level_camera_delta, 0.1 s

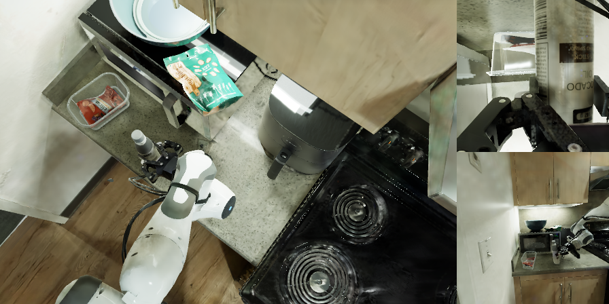R -241 1264 331, -73 39 56, -63 -5 -78, 52. Camera 1373, 0 97 25, 100 0 0

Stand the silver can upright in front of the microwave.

R500495519513501507459
